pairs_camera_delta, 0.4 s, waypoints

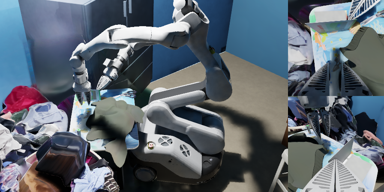R -301 -40 2153, -56 81 -17, -73 -38 56, 0. L -363 42 2019, 1 74 67, 100 3 -5, 36. Base. Camera 1263, 0 -83 -56

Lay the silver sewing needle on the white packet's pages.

R: position x=+0 y=+0 z=+0 | L: position x=-1 y=+27 z=+11 rotation rx=-8.4 ry=+13.2 rz=+12.9 grip=-13 | base forward=+0 left=+0 turn_left=+0.0
